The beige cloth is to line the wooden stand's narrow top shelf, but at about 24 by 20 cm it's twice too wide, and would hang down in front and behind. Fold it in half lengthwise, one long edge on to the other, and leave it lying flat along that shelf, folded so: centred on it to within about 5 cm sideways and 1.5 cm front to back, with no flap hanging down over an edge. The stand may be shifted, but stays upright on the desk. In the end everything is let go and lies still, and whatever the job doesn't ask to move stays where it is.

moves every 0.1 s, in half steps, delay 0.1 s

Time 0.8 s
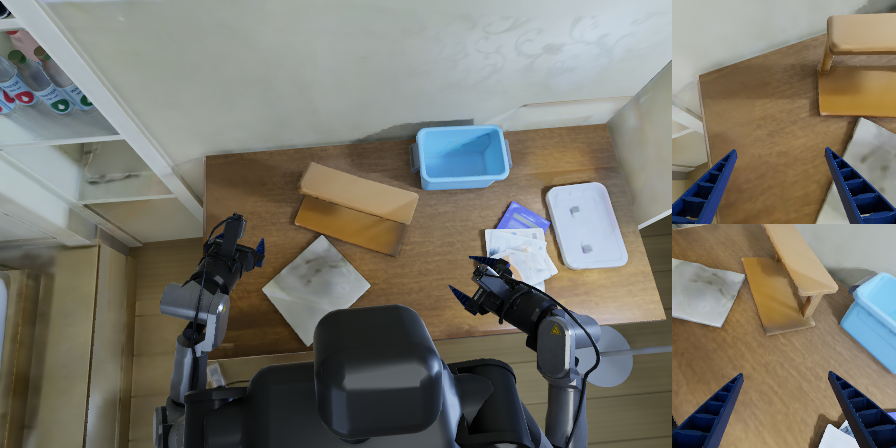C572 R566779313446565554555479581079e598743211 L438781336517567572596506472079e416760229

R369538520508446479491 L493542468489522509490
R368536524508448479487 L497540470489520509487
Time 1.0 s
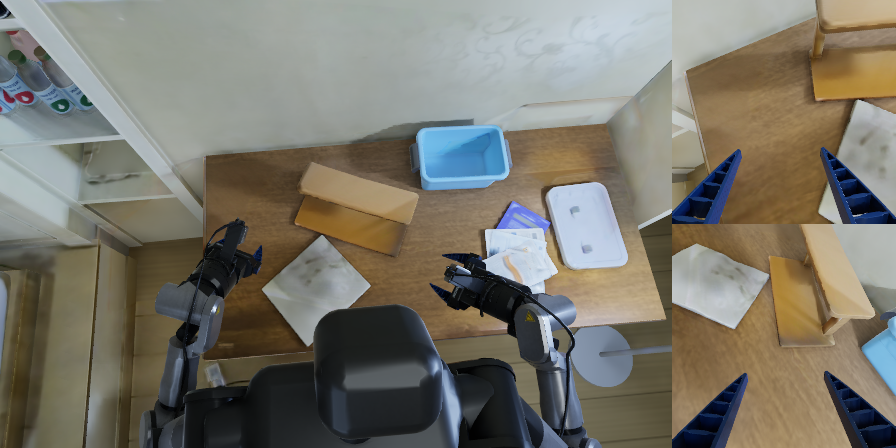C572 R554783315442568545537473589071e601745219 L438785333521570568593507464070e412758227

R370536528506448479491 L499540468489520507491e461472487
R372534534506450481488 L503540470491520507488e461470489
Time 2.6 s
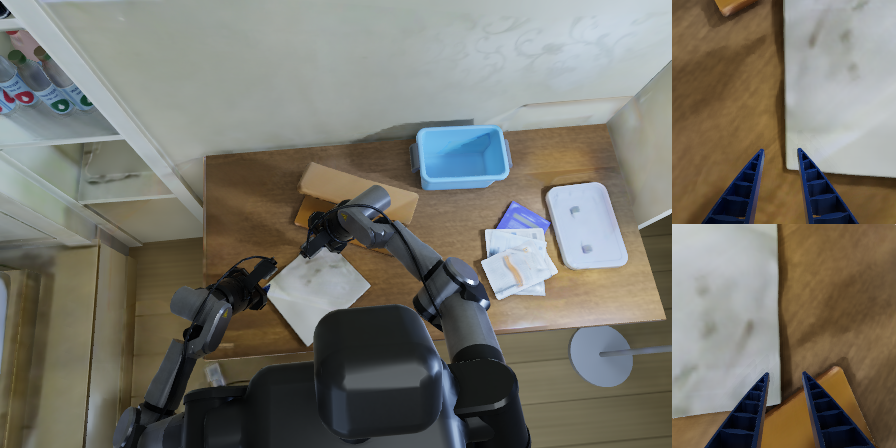C572 R478816344455589499435468568031e551740295 L446816315533585541569508428030e404752226

Re503492506 L502504500
hold
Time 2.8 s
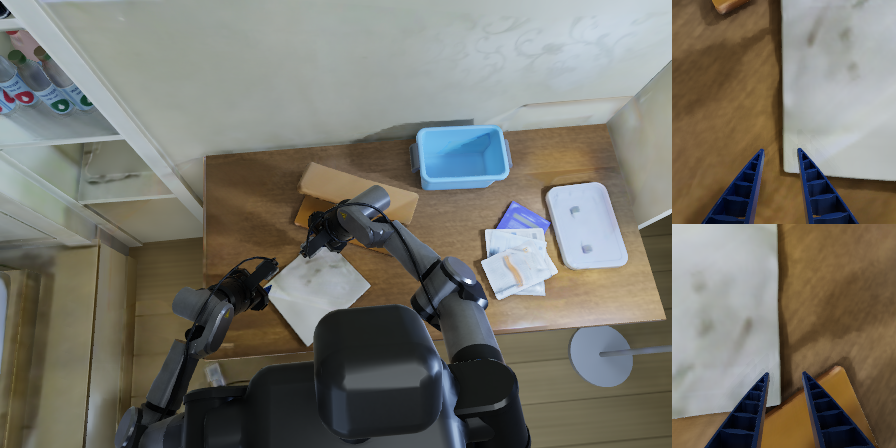C572 R478817345454589498435468569031e550740295 L446817315533585541569508428030e404752226

hold
hold
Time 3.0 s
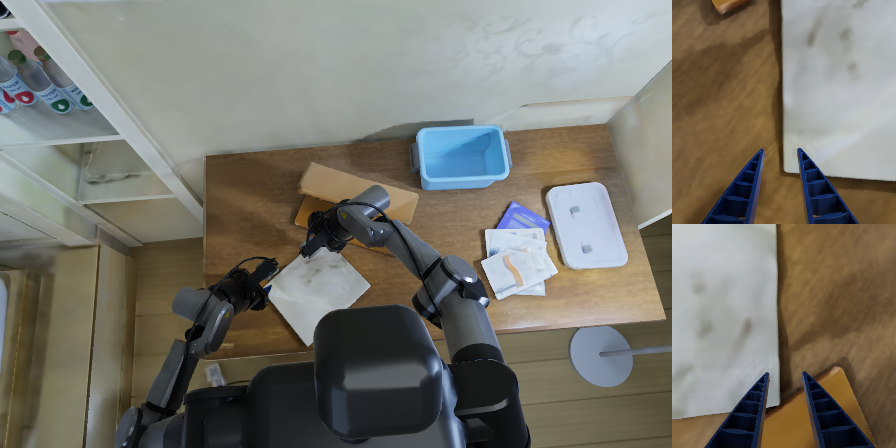C572 R478817345455589498435468569031e550739295 L446817315533585541569508428030e404752226

hold
R500502500 L502502500
R502504500 L502504500
R504506498 L504506498
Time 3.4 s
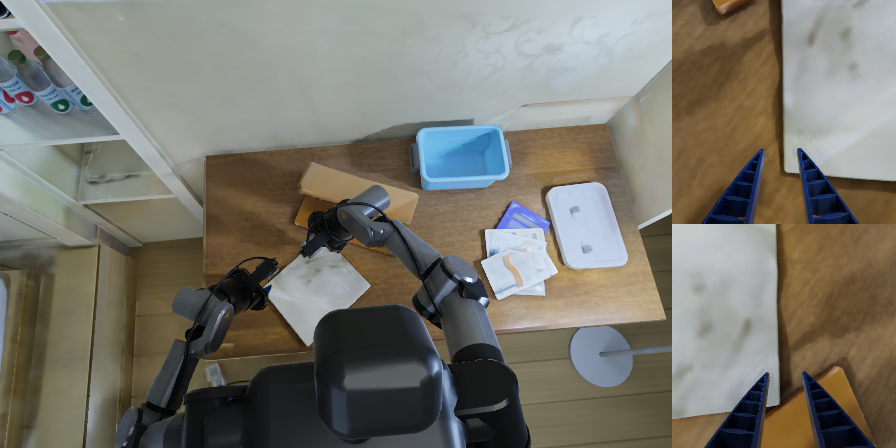C572 R478817345454589499435468568031e550739295 L446817315533585541569508428030e404752226

R506508495 L504508498
R506508495 L506508495
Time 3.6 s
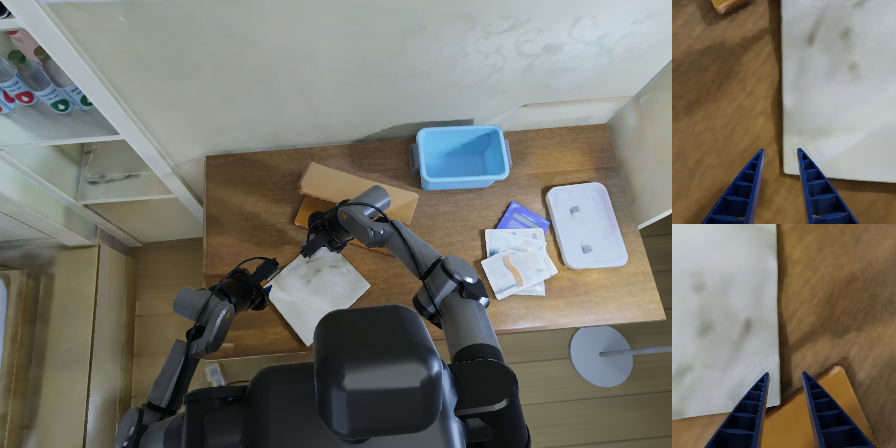C572 R478817345454589499435468569031e551740295 L446818315533585541569509428030e405753225

R506508497 L504508496
R504508498 L504506496
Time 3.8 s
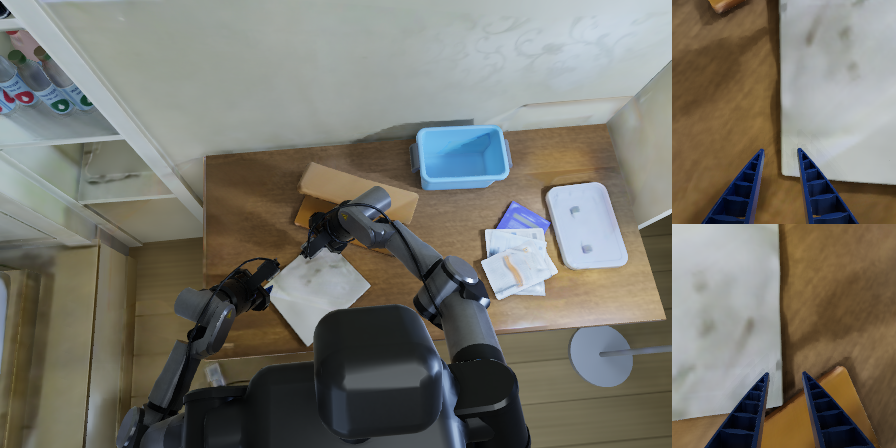C572 R478818344454589498435468569031e551740295 L447819315533585541569509428030e405753225

R504508498 L502506498
R504510498e509494505 L502506498
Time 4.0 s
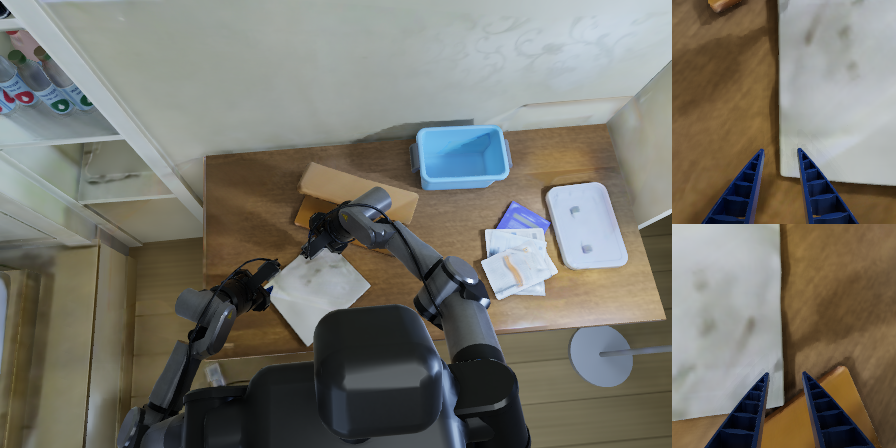C572 R478818344454589499435468569031e551740295 L447819315533585541569509428030e405753225

R504510498e507494505 L502508498
R506510501 L502508498
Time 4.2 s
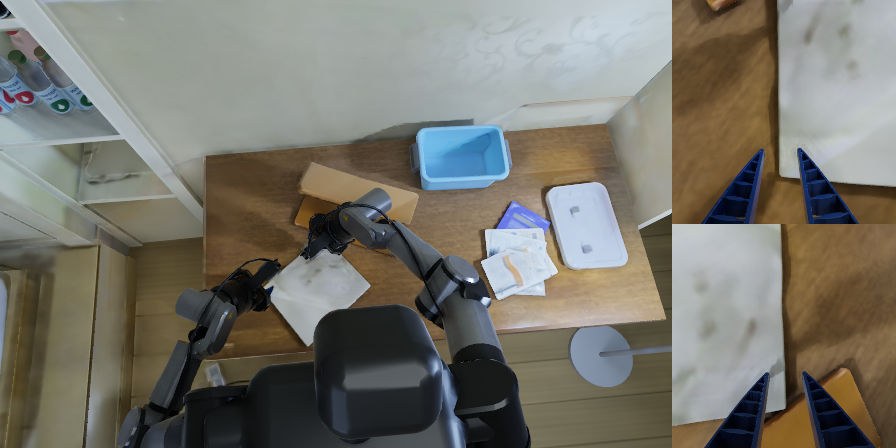C572 R478819344454589498435468569031e552740295 L447819315533585541569509428030e405753225

R502506500 L502506496
R500506498 L500506496
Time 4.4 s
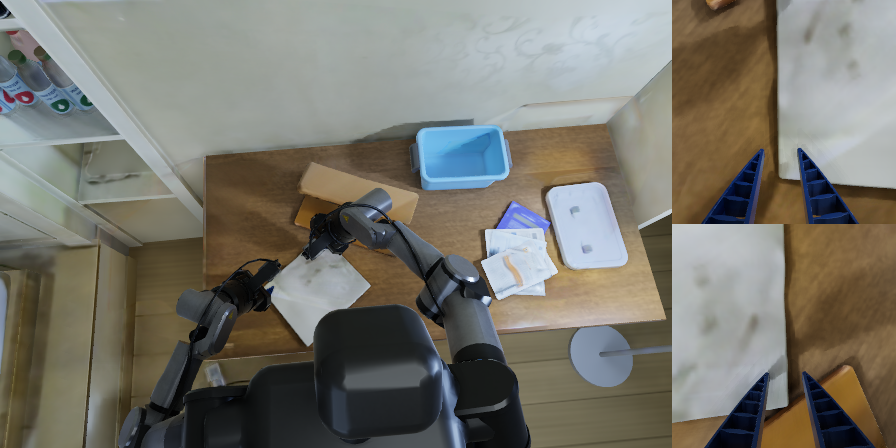C572 R479820344455589499435468569031e552739295 L447820315533585541569509428030e406753225

R498506498 L500508498
R500508498 L500510498
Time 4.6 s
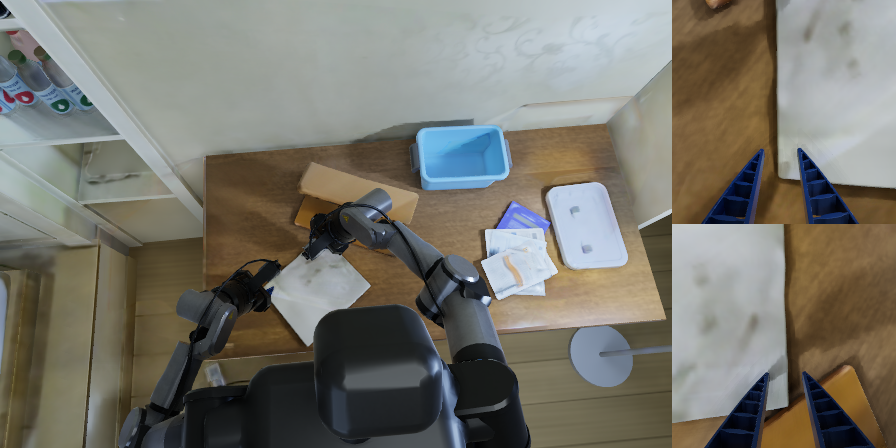C572 R479820344455589499435468569031e552739295 L447821314533585541569509428030e406753225

R500508498 L502508498
R500508498 L502506498
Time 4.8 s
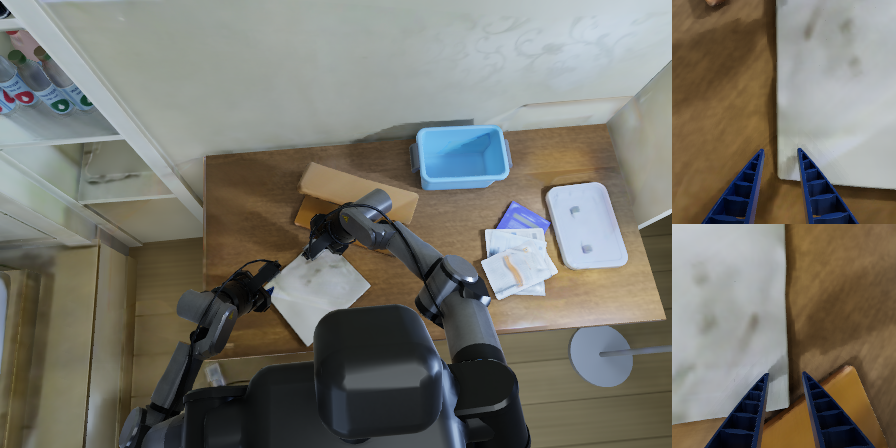C572 R479820344455589499435468569031e551740295 L447821314533585541569509428030e406754225

R500508498 L502508498
R500500500 L500500500
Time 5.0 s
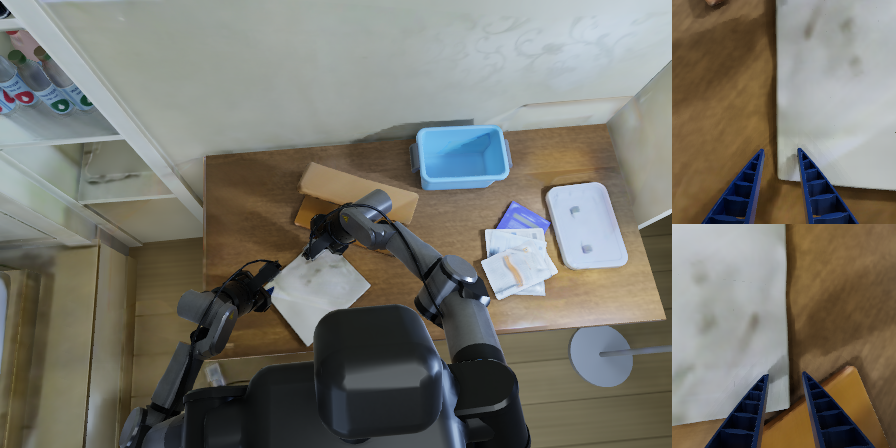C572 R479821344455589499435468569031e551740295 L447822314533585541569509428030e406754225

R500500500 L500500500
hold
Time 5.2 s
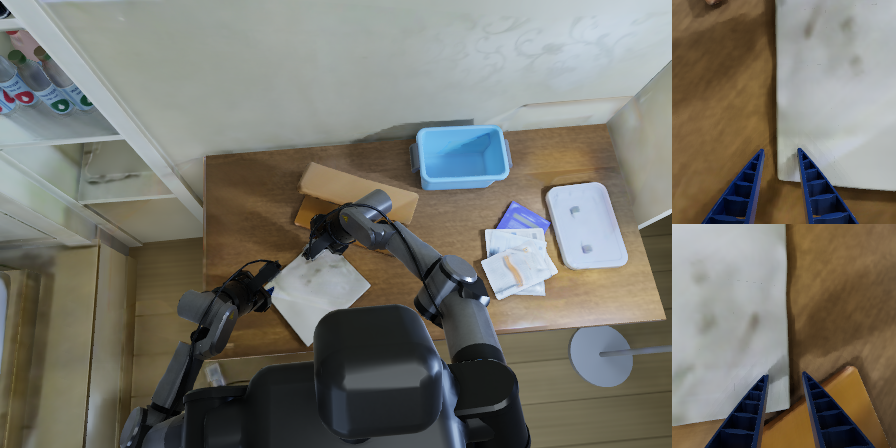C572 R479821344455589499435468568031e551739295 L447822315533585541569509428030e406754225

hold
R500506498500500500469 L500502498500500500469
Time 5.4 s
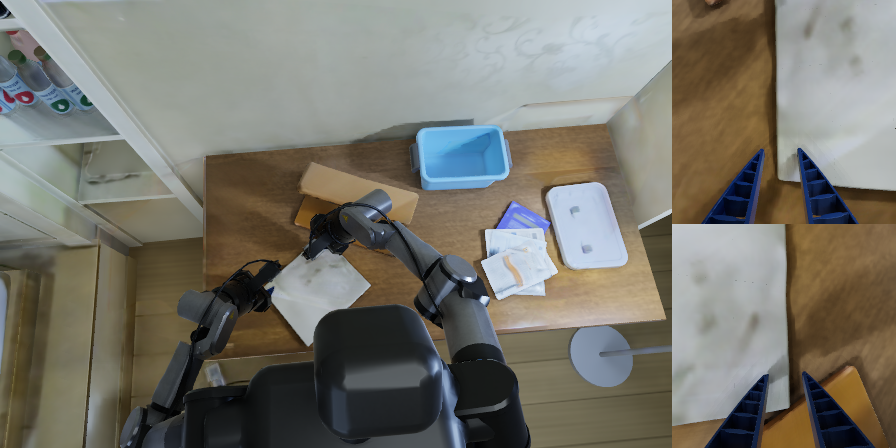C572 R479821344455589499435468569031e551739295 L447822315533585541568509428030e406754225

R500512496500502500469 L500506496500500500469
R500510496500502500482 L500506496498500500482
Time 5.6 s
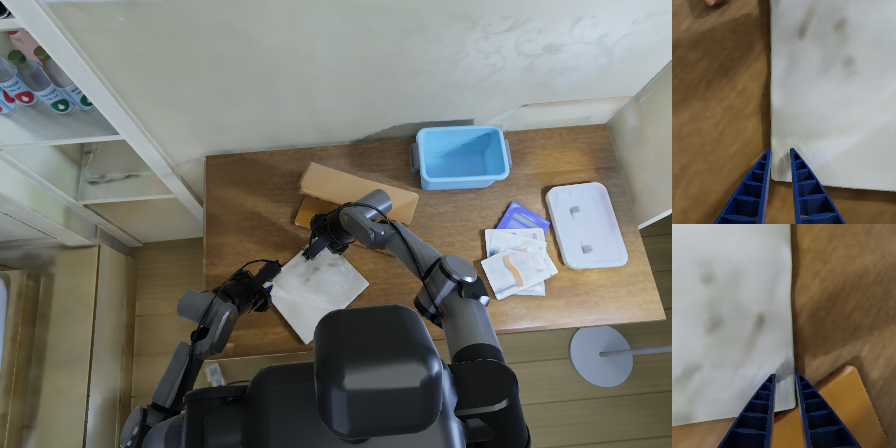C572 R479821345454589499435467569014e551740295 L447822315533585541569509428013e406754225

R501508492498500500492 L501506492498500500491
R501506494498498500492 L501504494498500500491
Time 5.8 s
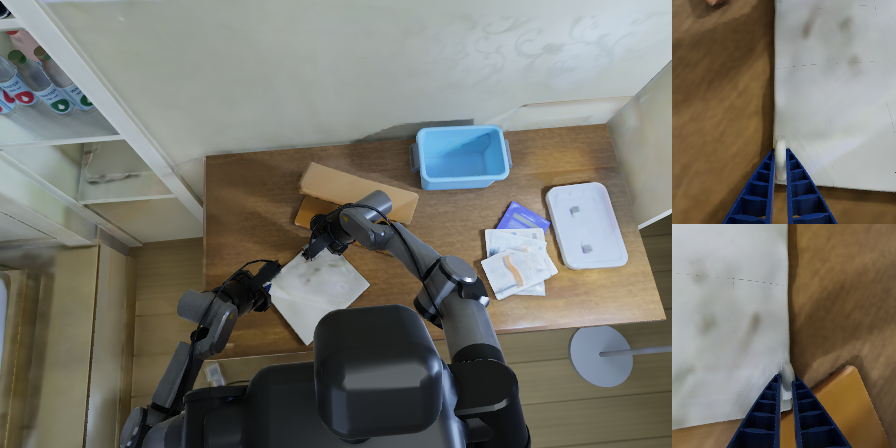C572 R479822345454589500436467569009e551740295 L447822315533585541569509428009e406754225

R502506496500500500492 L501504494498500500491
R502504496 L502502496
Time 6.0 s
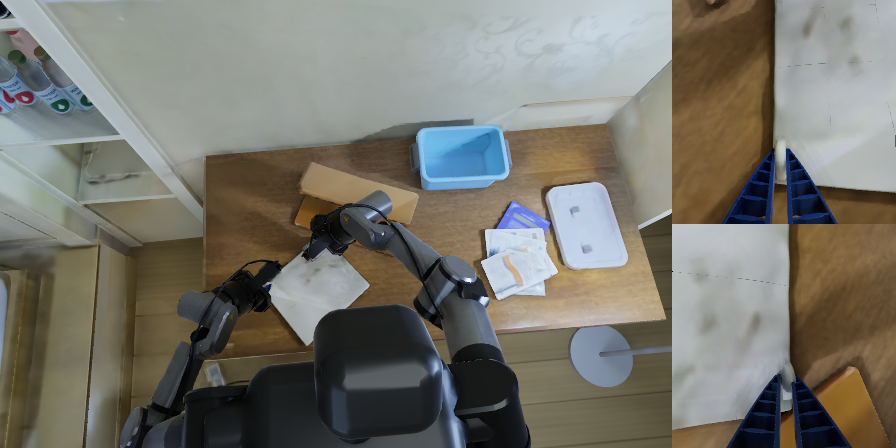C572 R479822344454589499435467569009e551740295 L447822315533585541569509428009e406754225

R502504496 L502502496
R502504498
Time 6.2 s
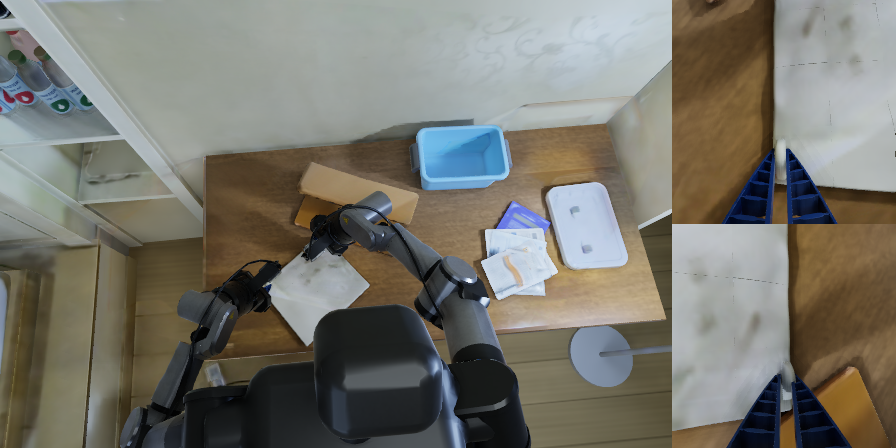C572 R479822344454589500436467569009e551740295 L447822314532585541569509428009e406754225

R502504498
hold
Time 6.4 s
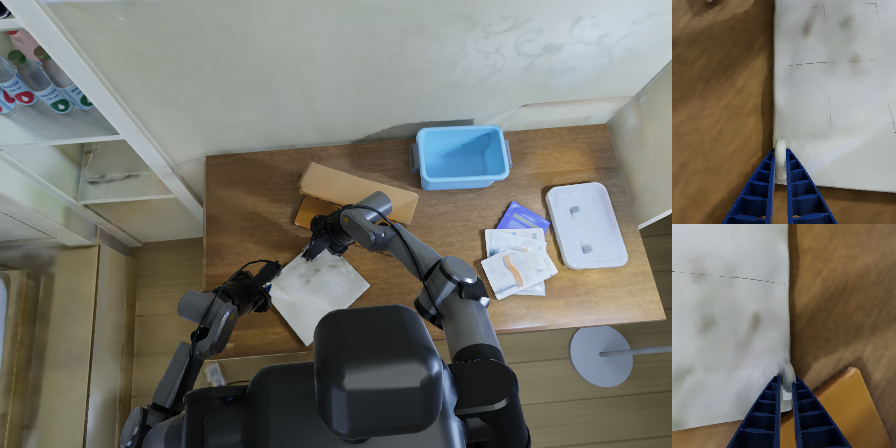C572 R479822344454589499436467569009e551740295 L447822314532585541569509428009e406754225

hold
R504494500 L500494502500502500491
R506488501500504500492 L501486506500504500491
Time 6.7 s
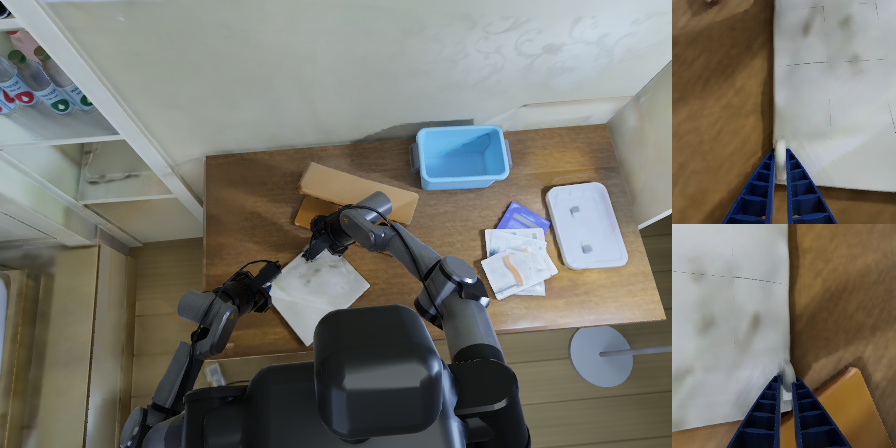C572 R479822344454589499436467569009e551740295 L447822314533585541568508428009e406754225

R512470505500510500492 L499470516502510500491
R517456509500514500492 L498456526502516500491
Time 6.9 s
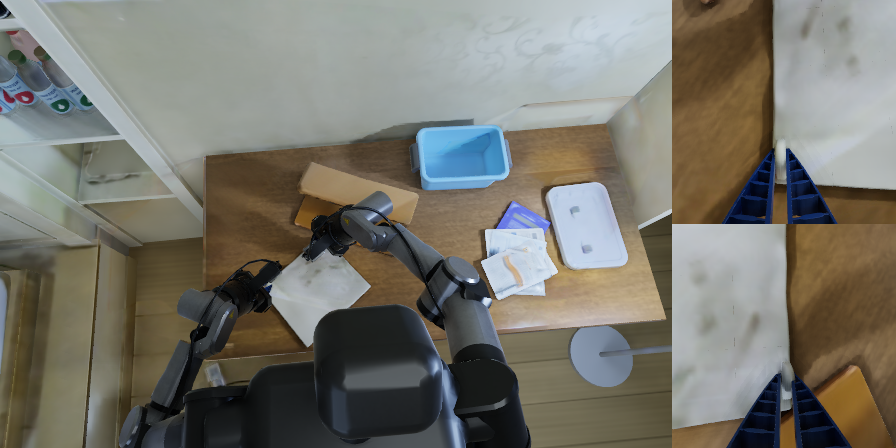C572 R480821344454589500437468571009e553740295 L448821314534586539567507426009e405753226

R527444508500522500492 L499442538502524502491
R535438507500530500492 L500436548502530502491
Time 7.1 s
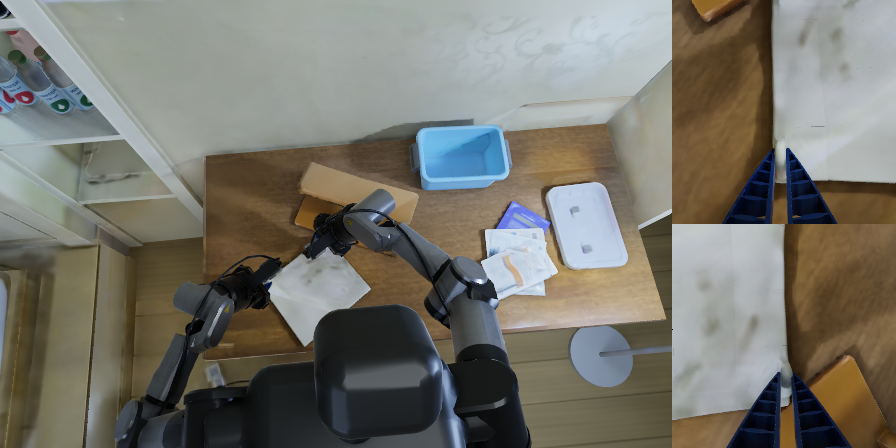C572 R482816344455589502442469575009e558740295 L448817316537586536561507421009e403751230

R542438494498534496492 L504436548504536502491
R545440484491538495492 L508438543506538501491
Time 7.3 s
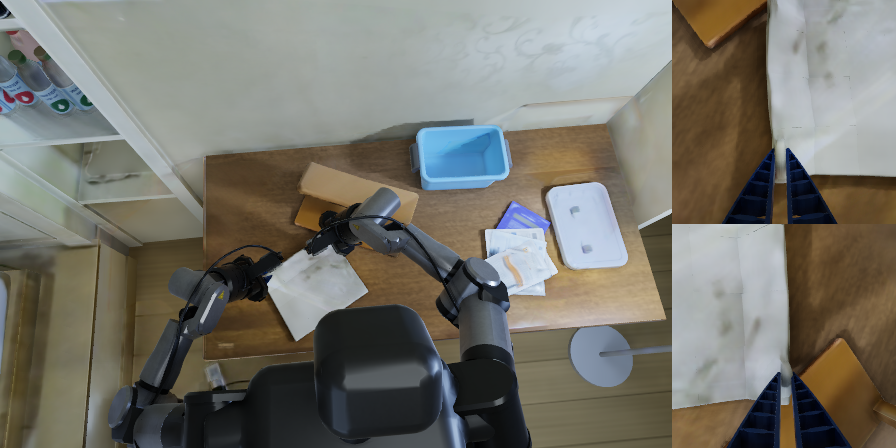C572 R486811343456590506451471582009e564740294 L449811320541586532551507414009e400749237

R541448466490530495492 L515448515506530503491
R538456452490520497492 L519456490508522503491e473468510
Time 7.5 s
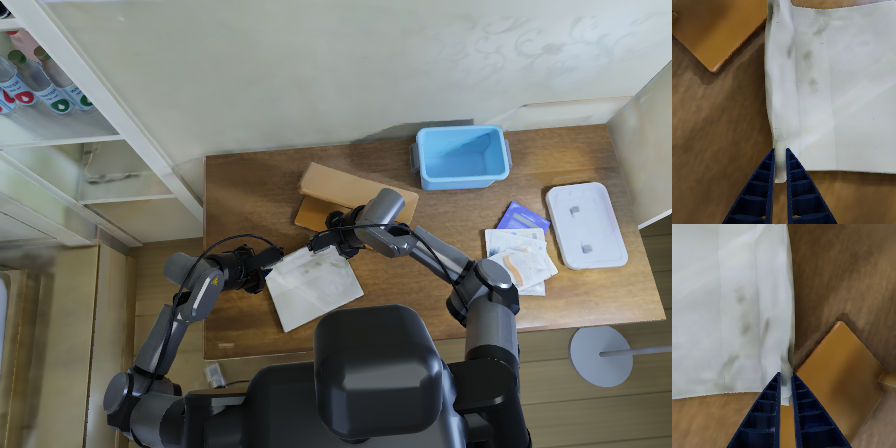C572 R490805340460591508462476589009e569740293 L451805323544585528540509409009e398746243

R531468445492510497492e550480498 L521470462510512503491e470472477
R523476446492502499492e547474504 L518476452510504503491
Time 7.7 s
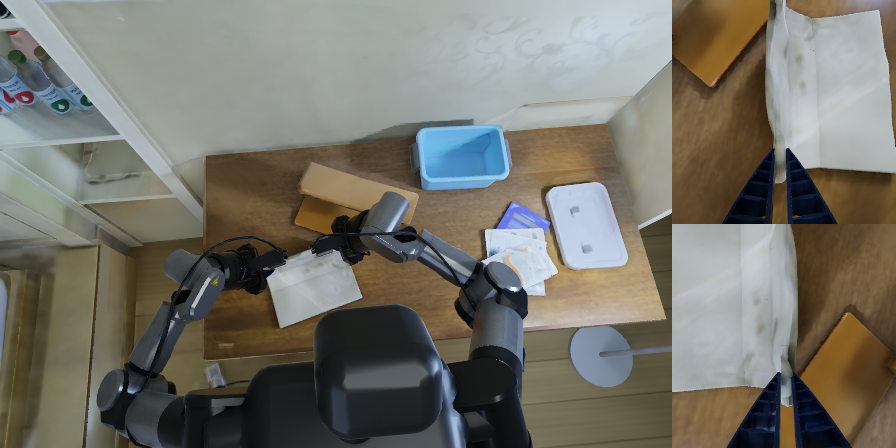C572 R494802335461592506468480592009e574739292 L453801320545585527534512407009e396744243

R517484460 L514488457506502501491
R510488475 L508490475506500501491
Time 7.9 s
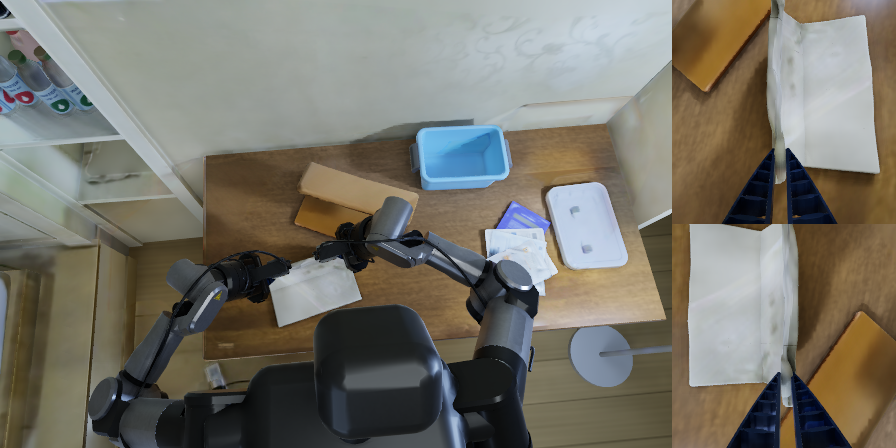C572 R496800329462592504468483593009e578737292 L455800315545585529532515407009e394742239

R505492490 L501492494
R502496498e507486507 L498494500
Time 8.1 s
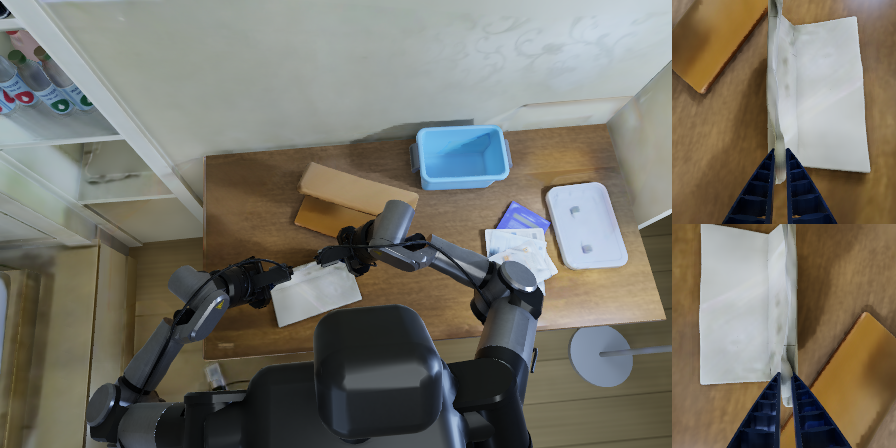C572 R497799327462592503467483593009e580737292 L456799313544585530532516407009e394742236

R500496502e505486508 L497496506
R500494504 L497496506
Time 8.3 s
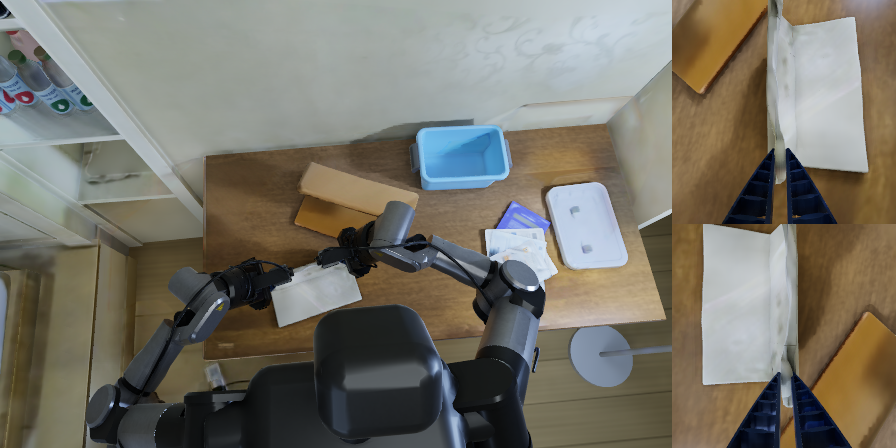C572 R497799327462592503467483593009e580736292 L456799312544585530532516407009e394742236

R498496504 L497496506
R498496504 L497496506
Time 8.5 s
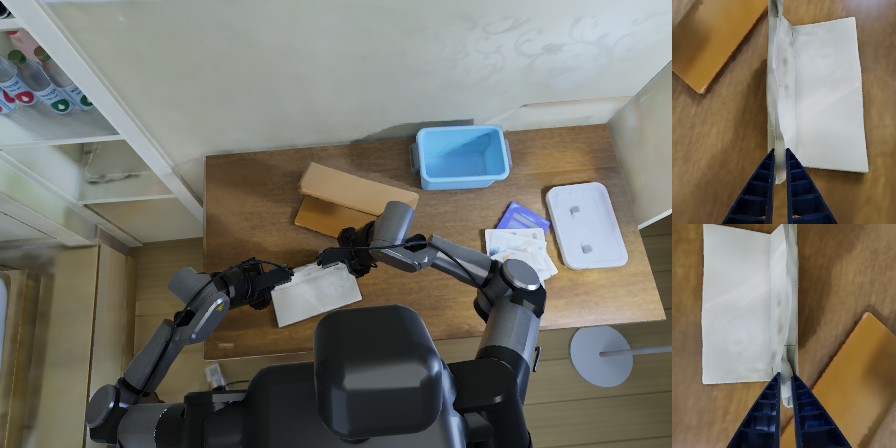C572 R497799327462592503467483593009e580736293 L456799312544584530532516407009e394742236

R498496504 L496496504
R500496504 L498498502
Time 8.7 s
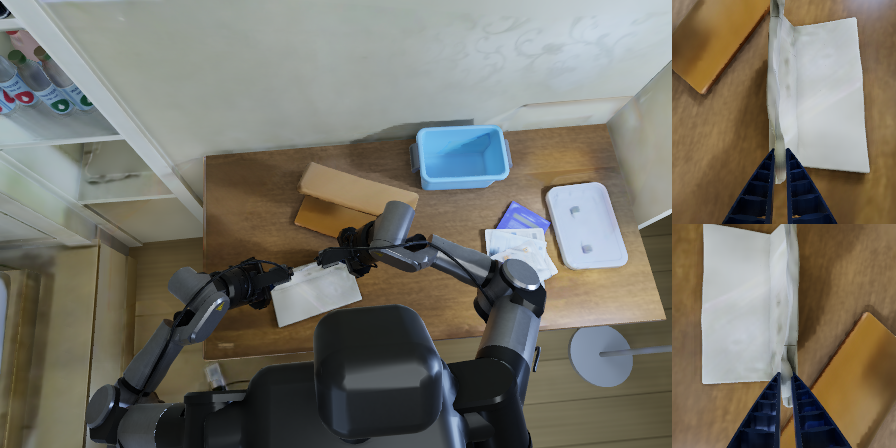C572 R497799327462592503467483593009e580736293 L456799313544584531533517407009e394742236

L498498502
hold
